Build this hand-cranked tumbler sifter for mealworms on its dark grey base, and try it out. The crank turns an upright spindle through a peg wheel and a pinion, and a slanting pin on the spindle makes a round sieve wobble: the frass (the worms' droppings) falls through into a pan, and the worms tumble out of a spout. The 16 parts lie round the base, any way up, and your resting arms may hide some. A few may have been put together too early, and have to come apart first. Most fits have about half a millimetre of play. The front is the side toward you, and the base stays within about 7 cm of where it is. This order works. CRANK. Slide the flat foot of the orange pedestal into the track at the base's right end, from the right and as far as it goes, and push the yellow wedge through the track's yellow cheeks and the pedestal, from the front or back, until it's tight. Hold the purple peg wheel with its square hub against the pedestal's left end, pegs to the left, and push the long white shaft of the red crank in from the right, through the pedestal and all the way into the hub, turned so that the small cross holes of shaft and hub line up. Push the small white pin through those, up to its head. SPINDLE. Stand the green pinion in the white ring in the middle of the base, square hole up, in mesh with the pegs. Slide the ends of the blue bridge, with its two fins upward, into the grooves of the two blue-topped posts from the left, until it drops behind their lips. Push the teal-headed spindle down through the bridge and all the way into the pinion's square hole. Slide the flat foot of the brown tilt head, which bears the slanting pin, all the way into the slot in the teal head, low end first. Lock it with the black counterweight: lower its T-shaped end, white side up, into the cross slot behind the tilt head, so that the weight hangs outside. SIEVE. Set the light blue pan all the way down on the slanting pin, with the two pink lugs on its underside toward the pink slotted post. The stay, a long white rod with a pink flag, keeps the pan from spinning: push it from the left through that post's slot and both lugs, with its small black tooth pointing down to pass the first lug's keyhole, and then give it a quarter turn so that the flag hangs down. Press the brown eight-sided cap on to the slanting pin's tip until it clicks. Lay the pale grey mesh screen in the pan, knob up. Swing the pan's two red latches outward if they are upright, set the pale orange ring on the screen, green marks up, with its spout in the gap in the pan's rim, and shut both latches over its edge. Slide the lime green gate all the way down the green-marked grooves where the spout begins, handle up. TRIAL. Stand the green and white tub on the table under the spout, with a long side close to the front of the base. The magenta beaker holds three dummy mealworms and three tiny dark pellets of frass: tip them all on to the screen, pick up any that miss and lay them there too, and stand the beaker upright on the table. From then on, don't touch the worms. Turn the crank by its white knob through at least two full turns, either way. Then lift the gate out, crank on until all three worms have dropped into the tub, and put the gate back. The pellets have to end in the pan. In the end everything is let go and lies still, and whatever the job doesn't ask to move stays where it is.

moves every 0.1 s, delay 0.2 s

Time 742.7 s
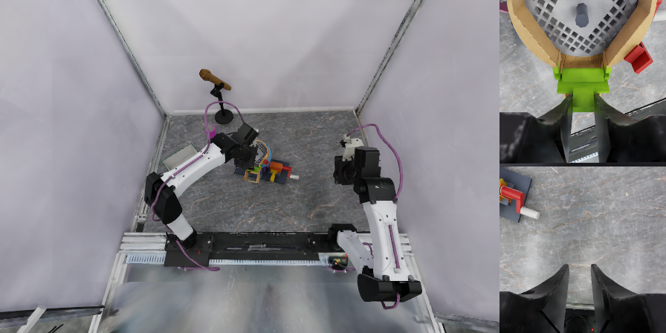C560 R580688350497570571600499504027 L493698363530588537593482466022

L500500500
hold
L498501502
L499503504
L499505506501499500490
L500507507
L500510509502498501490
L501512510502498501490
L501513512503498501490
L501516512503498501490
L501519512503498501490
L502522512503498502490
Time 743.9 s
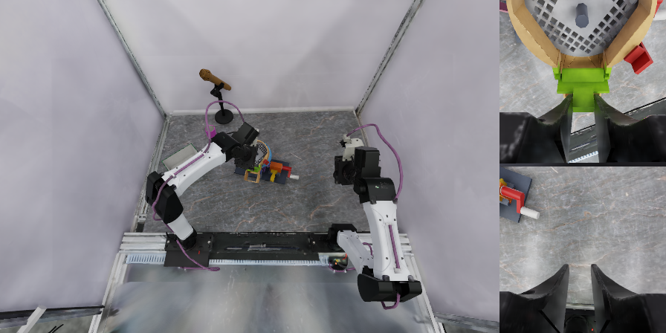C560 R580688350497570571600499504027 L493698363530588536593483466022

L502524512503498502490
L503527512503497503490
L502530513503497503490
L500500500500500500490
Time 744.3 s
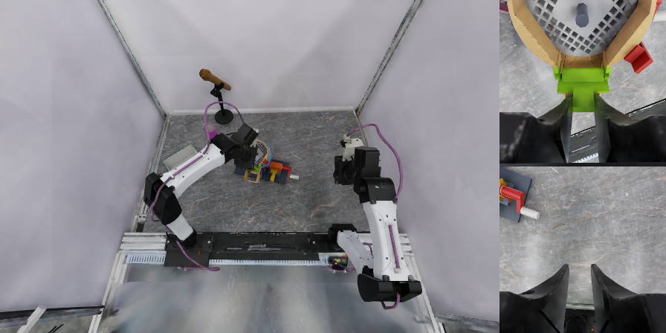C560 R580688350497570571600499504027 L493698363531587538592482466022

L500500500
L500500500
hold
hold
